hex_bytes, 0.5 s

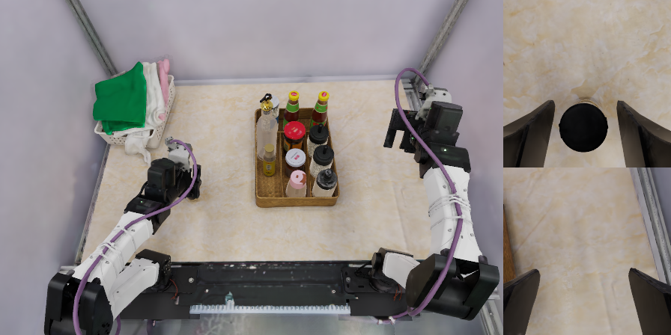R 394 726 500, 17 59 79, 98 0 -21, 87. L -224 854 453, 19 58 80, 97 1 -23, 63. Camera 952, -3 87 50, 100 4 0

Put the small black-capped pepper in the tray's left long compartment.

8008008008008008000057F88007FF8007F8800496
